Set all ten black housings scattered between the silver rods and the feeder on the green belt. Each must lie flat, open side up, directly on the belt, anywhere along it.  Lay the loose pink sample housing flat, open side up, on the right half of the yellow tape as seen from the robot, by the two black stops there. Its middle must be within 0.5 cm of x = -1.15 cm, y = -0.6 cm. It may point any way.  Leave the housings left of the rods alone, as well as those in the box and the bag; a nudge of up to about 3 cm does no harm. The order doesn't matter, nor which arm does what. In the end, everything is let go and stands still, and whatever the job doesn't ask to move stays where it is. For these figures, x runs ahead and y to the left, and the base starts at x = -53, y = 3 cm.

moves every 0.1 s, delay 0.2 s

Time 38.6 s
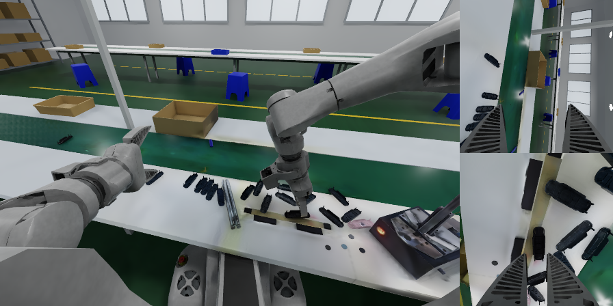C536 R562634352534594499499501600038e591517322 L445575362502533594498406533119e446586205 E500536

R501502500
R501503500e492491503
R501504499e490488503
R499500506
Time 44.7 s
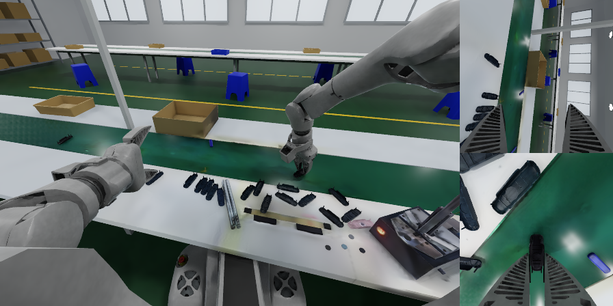C536 R582640407529594518449499586026e585514324 L445575362502533594498406533119e446586205 E500536

R500490497500500499509
R500477494
R499481482500499500509
R498492470500499500509
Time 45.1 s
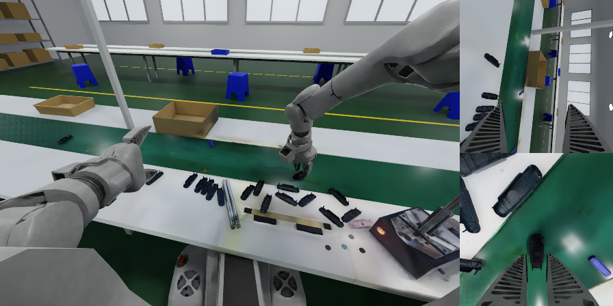C536 R581638406529594518448500586038e586513324 L445575362502533594498406533119e446586205 E500536

R497498464500499499506
R497498465
R497498465e515487491
R497498465500499500500e516490491
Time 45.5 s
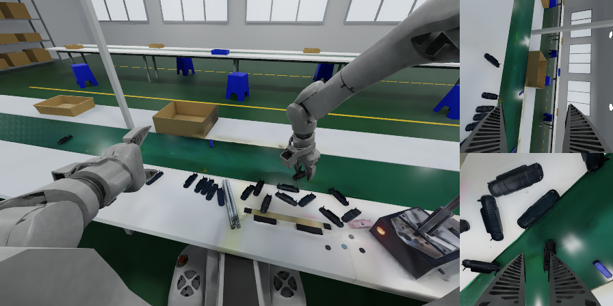C536 R578635394529594518447500585046e589503322 L445575362502533594498406533119e446586205 E500536

R497499466
R498499472
R500499477
R499491474500499499500
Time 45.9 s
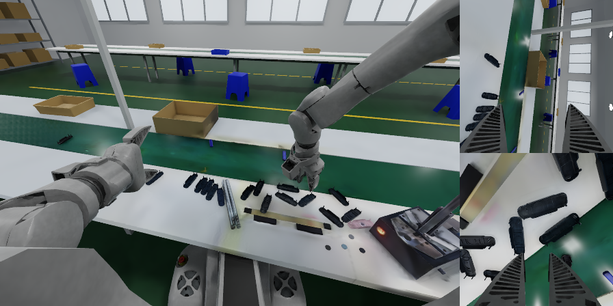C536 R576635381528594519446499584046e594498318 L445575362502533594498406533119e446586205 E500536

R497483469
R499487481
R502495496e506498496
R502499501e504502498
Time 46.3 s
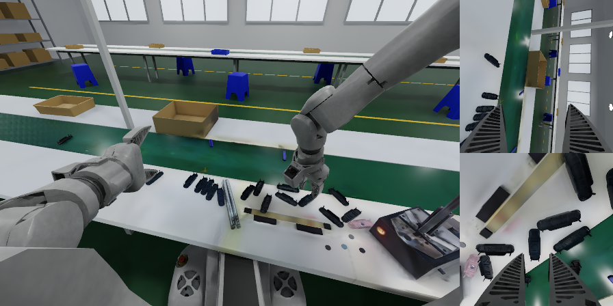C536 R574631370529594519445500584046e595493316 L445575362502533594498406533119e446586205 E500536

R501501498
R501501498
R501501498
R501501498
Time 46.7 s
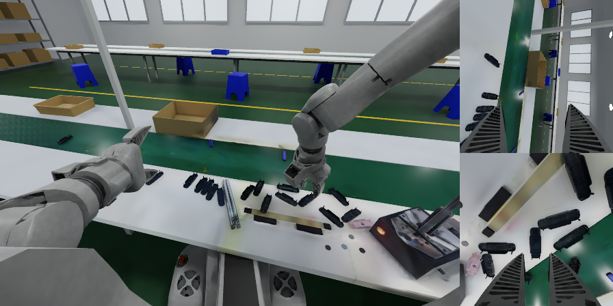C536 R574630370529594520446499584047e596492315 L445575362502533594498406533119e446586205 E500536

hold
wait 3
R501513500
R501525501
R500525502
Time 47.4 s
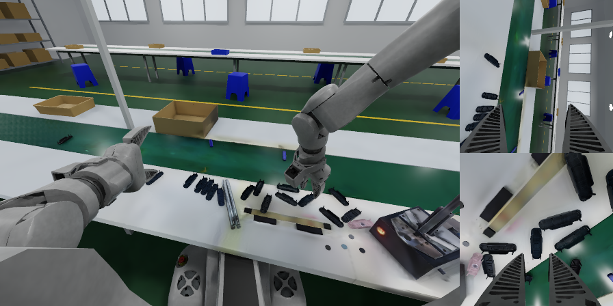C536 R574631369529594519445500584047e596493315 L445575362502533594498406533119e446586205 E500536

R499520501
R498512502500500500490
R499507502500500500490
R499503503501499501480
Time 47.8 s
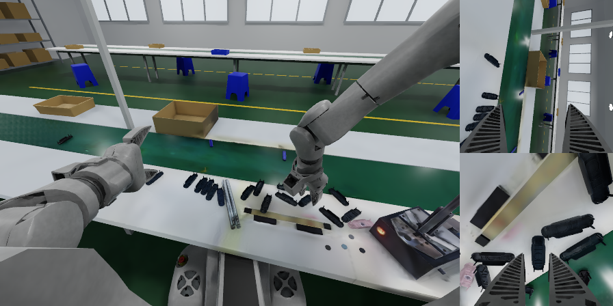C536 R575639369529594518446500584047e595499318 L445575362502533594498406533119e446586205 E500536

R499500503501499501486
R500497501500500500494
R500495500
R500481500
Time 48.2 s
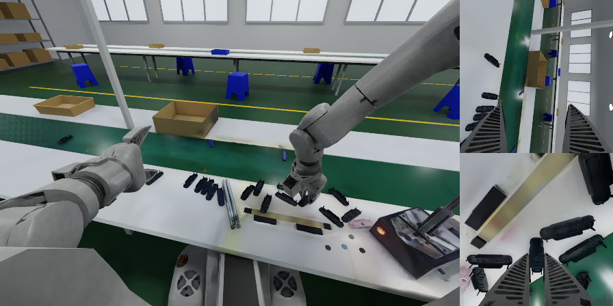C536 R574641370529594519445500584026e595499318 L445575362502533594498406533119e446586205 E500536

R499469500
R500477502500500501506
R500491502e505497496
hold
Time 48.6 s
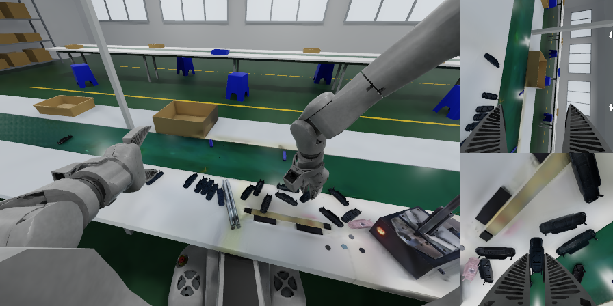C536 R574634370529594519445500584026e596495316 L445575362502533594498406533119e446586205 E500536

hold
hold
hold
R508500512500493500500
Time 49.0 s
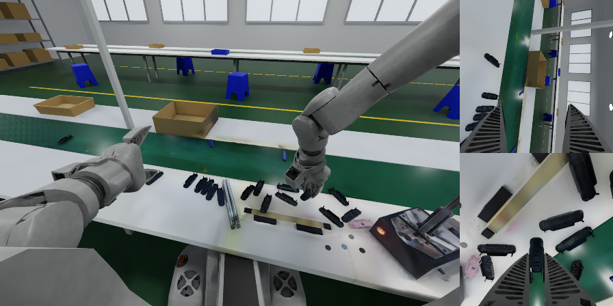C536 R575633370529594519445500584026e598494315 L445575362502533594498406533119e446586205 E500536

R517500524500485500500
R515498519501490500500
R513497521501490501500
R519499527500485500500
R514498520500490500500e516508492
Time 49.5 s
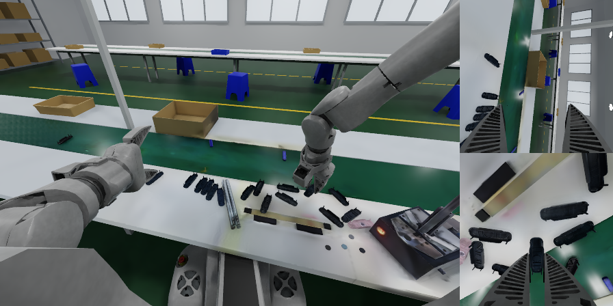C536 R580633376526594523433500574026e600493313 L445575362502533594498406533119e446586205 E500536

R514498520500490501500e518512491
R520502523500486501500
R517502517500490500500
R515501517499490500500
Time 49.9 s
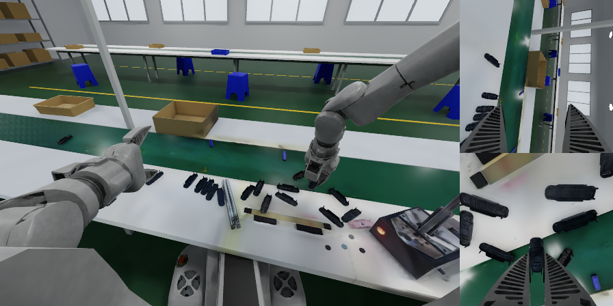C536 R585632385522594527422500562026e605495310 L445575362502533594498406533119e446586205 E500536

R519501525500485500500e514518494
R516501517500490500500e515520493
R517507513499491501500
R520508522499486500500
